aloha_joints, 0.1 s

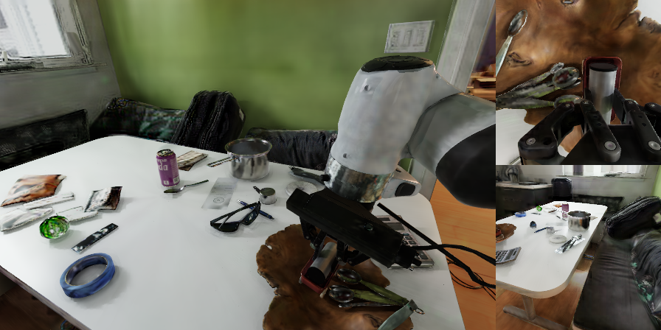R joints 21 16 7 -145 -25 168 129, 416 248 72, 13 3 -99, 97 20 14, 31. Camera 240 562 433, 71 -56 -43, -63 -78 -3
[0.367, 0.272, 0.119, -2.533, -0.437, 2.939, 2.256, 0.36]

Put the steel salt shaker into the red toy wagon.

[0.369, 0.279, 0.117, -2.530, -0.439, 2.942, 2.259, 0.00]
